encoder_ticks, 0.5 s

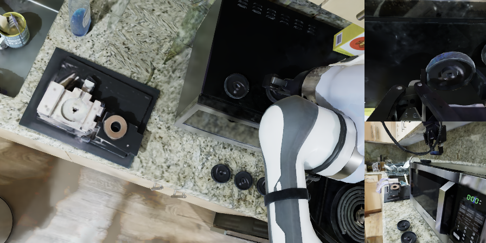R joints -14 9 -3 -89 2 119 0, 674 -198 355, 33 -9 -94, 28 96 0, 61. Camera 452 208 1006, 21 -25 -95, -5 -97 24
1884,2154,2018,1031,2067,3406,2046,61

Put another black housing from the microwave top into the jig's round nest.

1966,2061,2090,930,2046,3410,2069,21
